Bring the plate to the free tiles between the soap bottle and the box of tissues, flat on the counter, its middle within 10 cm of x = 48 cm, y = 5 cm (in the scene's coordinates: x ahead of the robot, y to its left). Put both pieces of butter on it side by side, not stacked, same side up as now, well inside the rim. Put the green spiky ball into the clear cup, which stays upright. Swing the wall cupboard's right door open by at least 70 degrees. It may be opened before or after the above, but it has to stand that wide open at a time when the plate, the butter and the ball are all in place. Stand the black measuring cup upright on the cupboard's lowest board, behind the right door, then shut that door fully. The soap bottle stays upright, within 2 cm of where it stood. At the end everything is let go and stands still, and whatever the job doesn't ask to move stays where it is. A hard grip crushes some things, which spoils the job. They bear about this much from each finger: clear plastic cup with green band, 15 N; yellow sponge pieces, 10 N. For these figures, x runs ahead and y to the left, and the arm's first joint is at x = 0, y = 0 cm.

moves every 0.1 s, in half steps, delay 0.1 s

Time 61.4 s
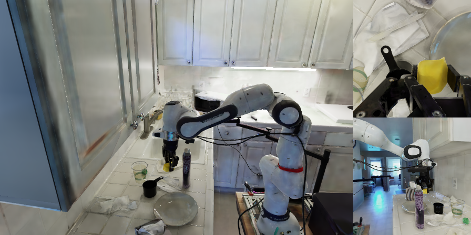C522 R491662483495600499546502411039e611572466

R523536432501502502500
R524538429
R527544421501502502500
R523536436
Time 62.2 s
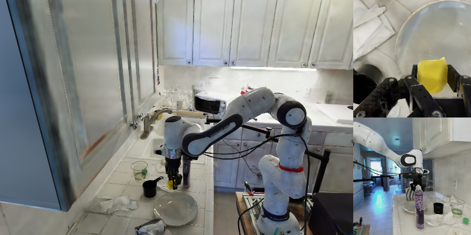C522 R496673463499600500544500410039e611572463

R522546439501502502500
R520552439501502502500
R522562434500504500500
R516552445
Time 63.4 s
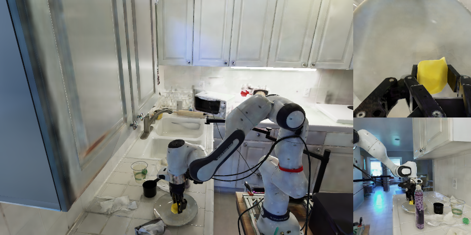C522 R501692448502600502543501410039e606573460

R503530486
R503528486
R503528486
R503524486
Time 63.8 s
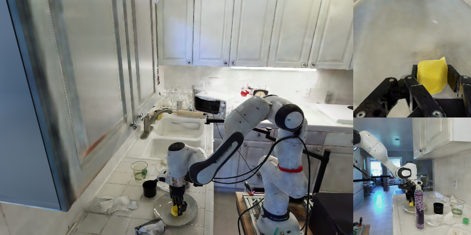C522 R501696448502600502543501410039e604573459

R503518486496500502513
R503512486496500502513
R501510487497500503511
R500508485
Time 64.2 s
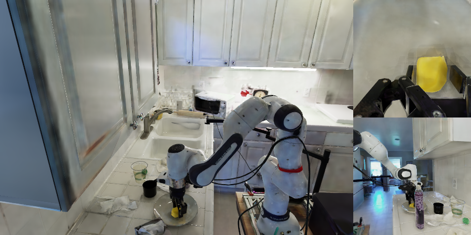C522 R501697448502600502543501410053e603573459

R501508487
R502508488
R504506494
R503504497
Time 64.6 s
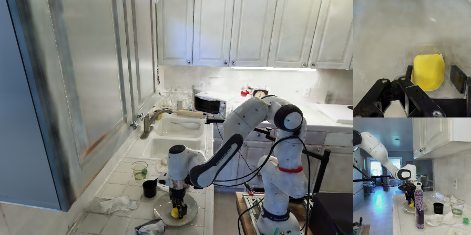C522 R501698446501600501543501410053e603573458

hold
hold
hold
hold
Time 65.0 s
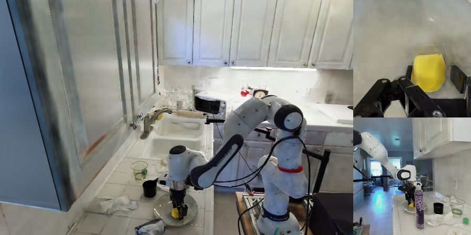C522 R501698446500600501543500410053e604573459

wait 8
R501470502
R501444502
R497416508500502500500
R494398518501504497500
R479392548502514499495
R466392578505522502495
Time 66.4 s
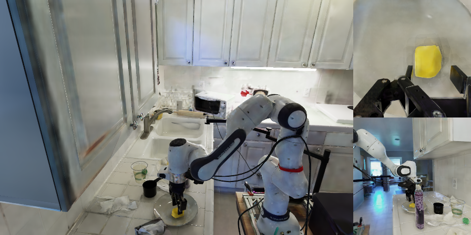C522 R500689446499600499541500409052e608573460

R460412595507526501500
R462432601509526501500
R463448596508524499500
R473464575507518497500
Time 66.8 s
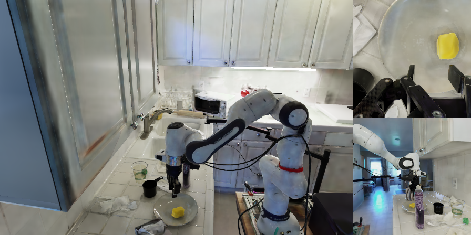C522 R494675460495600500528501404048e611572462

R473470575507518497500
R471474580507520497500
R467474592507522497500
R471480580507518497500
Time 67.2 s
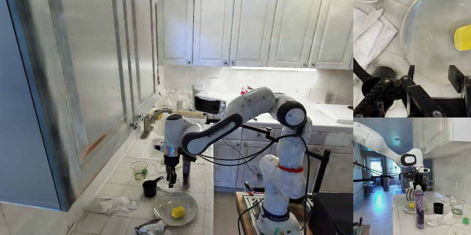C522 R491670468493600500519501402048e611572463

R473482585507520497500
R477484588507522497500
R476482597506524498500
R481486584505518496500
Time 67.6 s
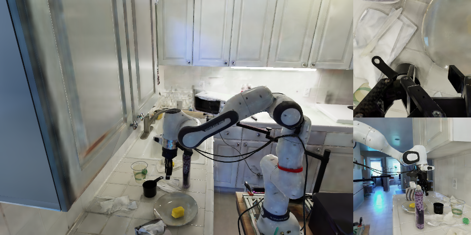C522 R488667480490600501509502400048e610572464

R485488587505518496500
R487492588503520497500
R489492596501522497500
R491494580500518496500
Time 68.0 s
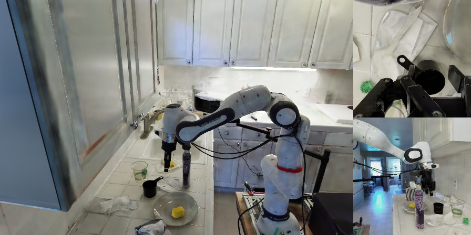C522 R486665492489599503499503400048e608573465

R493498581498520496500
R496502582497520497500
R498506592497522497500
R497506580497518497500
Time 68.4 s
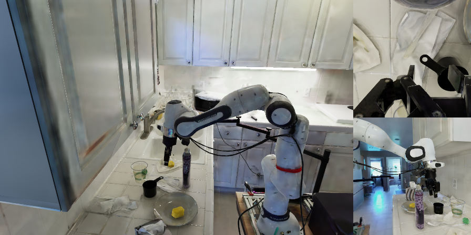C522 R487664504488599503488501401048e607573467

R498512581497516497500
R498516583496516495500
R501522593498518494500
R499520579498512494500
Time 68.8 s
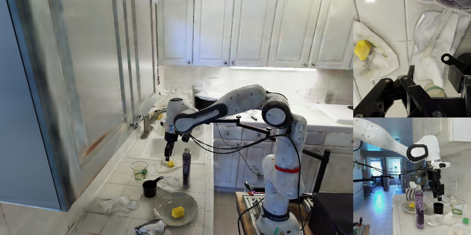C522 R489665518488599501476498403048e604574468

R497526580498512494500
R498530581497514493500
R500536591499516492500
R498532577499512492500
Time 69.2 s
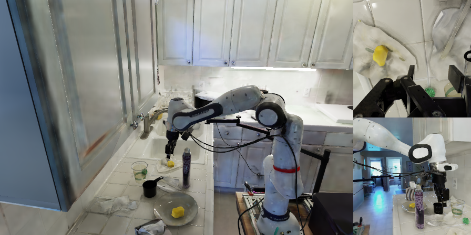C522 R491669529489599500466497406048e599575470

R496538578500512489500
R493542575499512487500
R494544572498512486500
R494542568498512486500
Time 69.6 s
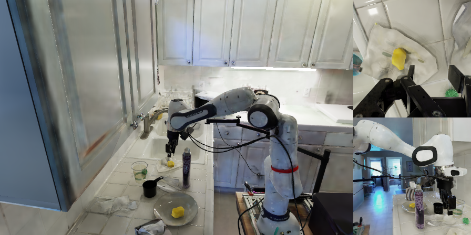C522 R492673537491600500459497409048e594577472

R491530551499508487500
R492526543500506489500
R491520534500504489500
R494518531498504490500
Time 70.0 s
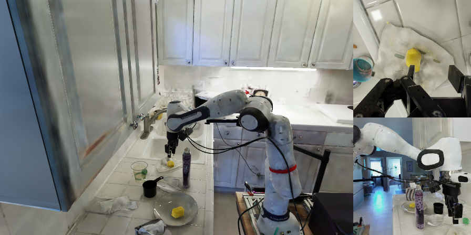C522 R492679545495600500453498412048e587580474

R495516528498504490500
R494516527498504490500
R495514524500504489500
R494514522501502491500
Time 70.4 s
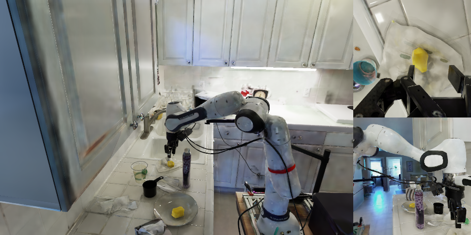C522 R492681548496600500451498413048e584582475

R494514522501504491500
R494510518499502492500
R495506513499502492500
R495504509499502494500
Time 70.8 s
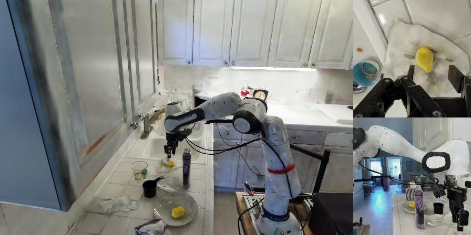C522 R492683550498600500450499414048e582583476

R494502507499500494500
R495500504
R495500504
R495502504
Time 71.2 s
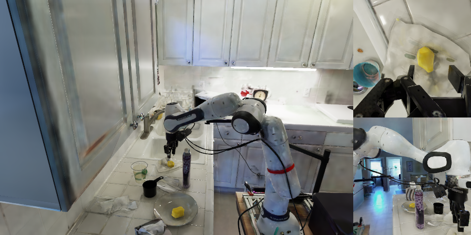C522 R492683550499600499450499414048e581584476

R495502504
R496502502
hold
hold
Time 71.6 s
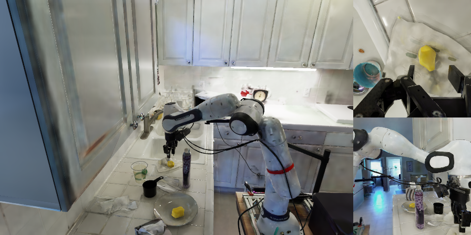C522 R491683551501600499450500414048e579585476

hold
R504498498
R504498498
R504498498
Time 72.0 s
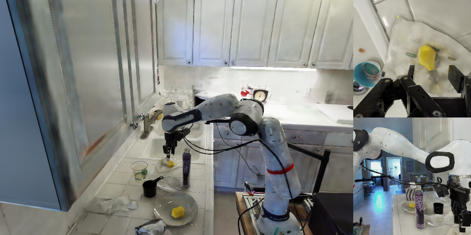C522 R491683551501600499450500414048e579585476

R503498497
R503500497
R503500497
R503500497
R503500497
R503500497
R503500497
R503500497
R503500497
R503498497
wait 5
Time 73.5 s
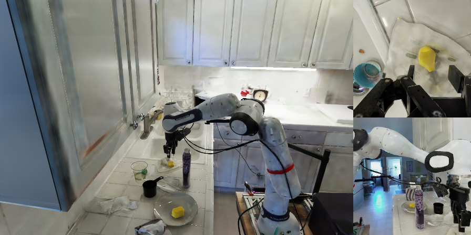C522 R491683551501600499449500414048e579585476

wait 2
R498522501500506500500
R498544501500510500500
R496560502501512502500
R492570506503512501500
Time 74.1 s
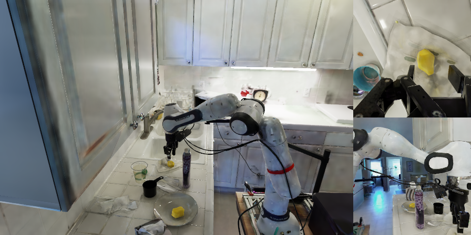C522 R492685550501600498448499415048e579585476

R491568510504508500500
R490564513504506500500
R488554514
R488546514
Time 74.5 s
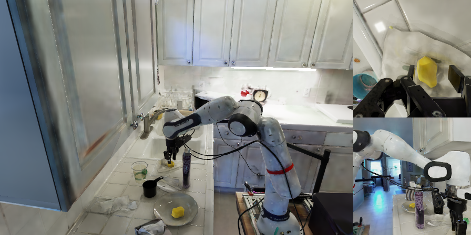C522 R493693549501600498445499417048e577586476

R489538515
R489532515
R489528515
R489524515
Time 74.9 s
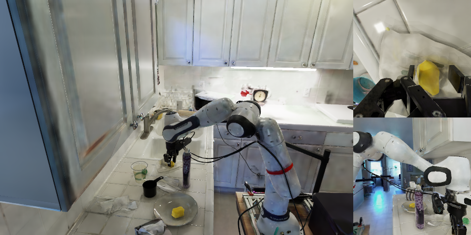C522 R492698549501600498444499417048e575587476

R489518515503500501479
R490516517503500501479
R490514517503500501481
R490512517503500501491
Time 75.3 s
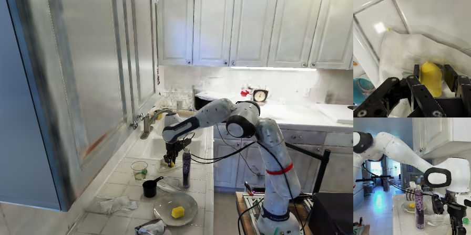C522 R492699548501600498444499417031e575588476

R490512517
R490512517
R491510515
R491506510
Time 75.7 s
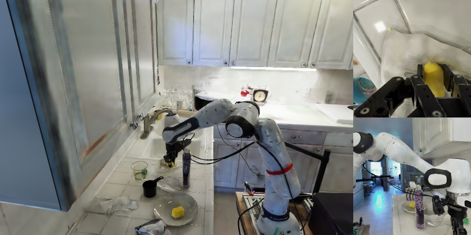C522 R492700550501600499444500417026e574588477

R494502507
R497500503
hold
R500492500
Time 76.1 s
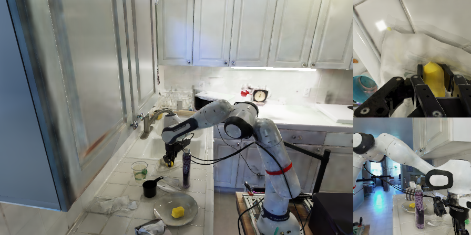C522 R491700551501600500444500417026e573589477

R501486497
R501472497
R503460497
R507444495
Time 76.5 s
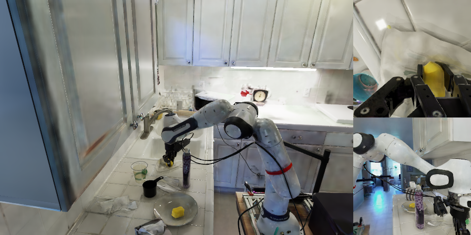C522 R490700551500600500444500417026e573589477

R512430493
R516418491
R520412491
R524430490
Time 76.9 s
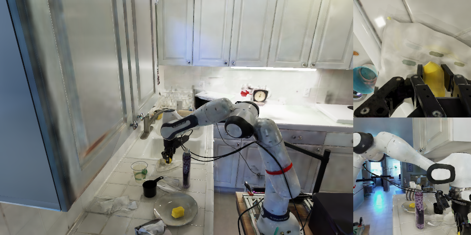C522 R488693552499600500445499417026e574588477

R527450491
R527470491
R527482491499504494500
R525484492499504494500
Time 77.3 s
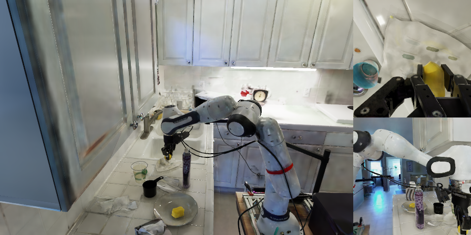C522 R488687552498600499445498416026e577587477

R525484492499504494500
R521484493
R514486492
R509492492
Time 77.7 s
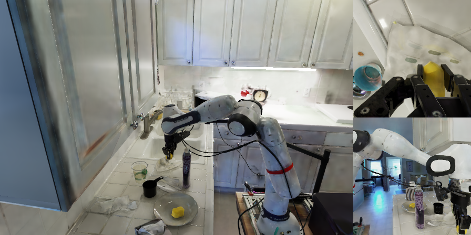C522 R490686552500600499444500417026e577586477

R506498493
R504504494
R503506497
R499504498
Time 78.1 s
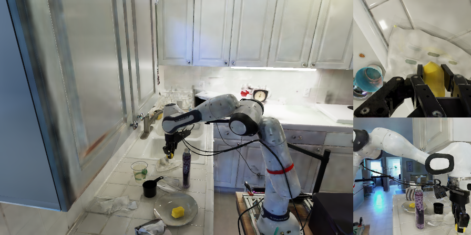C522 R491685550501600499444500417026e578586476

hold
hold
R497500503
R497500503
R497500503
R497500503
R497500503
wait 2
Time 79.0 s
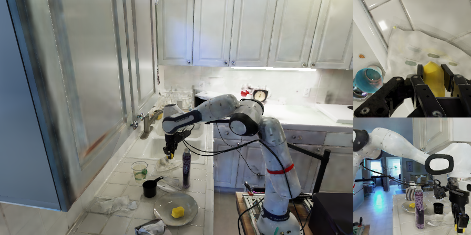C522 R491685550501600499444500417026e579585476

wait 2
R507482482501502502500
R516464465500506504500
R525434435499510509500
R532410412498512512500
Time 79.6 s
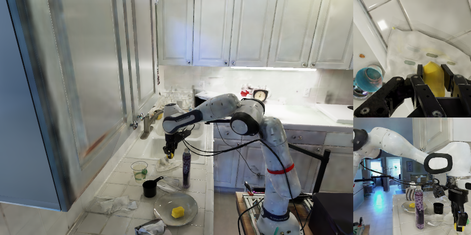C522 R491683549500600500442500418026e581584475

R531396393499514513500
R528390382497512514500
R517396376497512514500
R507402373498510512500
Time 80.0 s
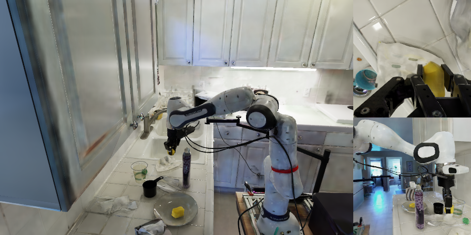C522 R493668536494600501437497422026e595577471

R497424382499508507500
R489442392499506503500
R485454404498506501500
R493474438
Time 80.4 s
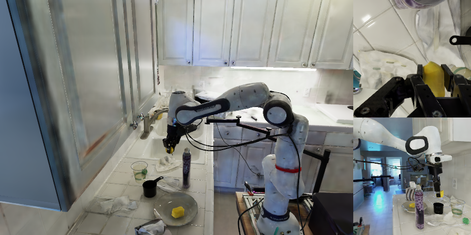C522 R491656518487599501435492424026e608573469

R492484440500506496500
R490490435500506496500
R483490418499506494500
R484500407499510494500
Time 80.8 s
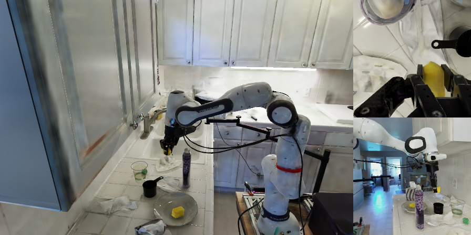C522 R487653508486599501433492426026e609573467

R491510406499512492500
R496518408499514492500
R506530413498516490500
R512538417500518489500
